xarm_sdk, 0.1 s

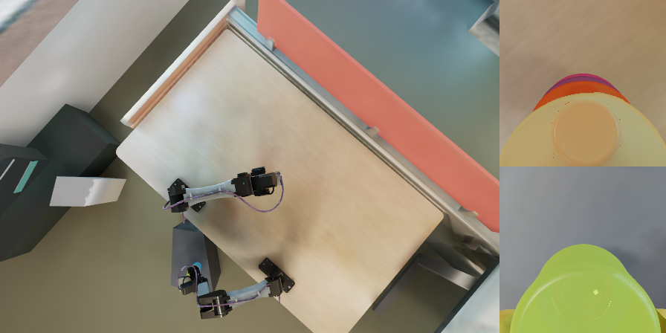R -405 -3 -251, -37 30 -88, 60 80 1, 60. L 318 67 180, 30 -24 -92, -61 -79 0, 70. Camera 280 123 1300, 4 3 -100, 66 -75 0
right.set_servo_cartesian([-405.1, -2.6, -250.9, 179.1, -28.3, 143.5])
right.set_gripper_position(552)
left.set_servo_cartesian([318.4, 66.7, 180.3, 179.7, -22.6, -37.3])
left.set_gripper_position(635)

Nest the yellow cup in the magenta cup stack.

right.set_servo_cartesian([-405.0, -2.6, -250.9, 179.1, -28.4, 143.5])
right.set_gripper_position(510)
left.set_servo_cartesian([324.3, 64.1, 163.5, 179.7, -25.0, -36.8])
left.set_gripper_position(611)
